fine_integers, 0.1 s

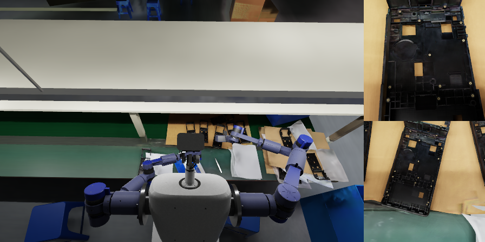R 520 -287 145, 47 0 -88, -1 -100 0, 81. L 565 -51 48, 63 5 -78, 8 -100 0, 82. Camera -94 32 1398, 52 0 -85, 1 -100 0
51975,-28717,14482,-30456,127,-7593,8110,56492,-5135,4785,-29351,-1209,-10434,8198

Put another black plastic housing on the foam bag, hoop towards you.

51964,-28712,14473,-30454,120,-7596,8200,56766,-5040,4589,-29320,-1165,-10536,8200
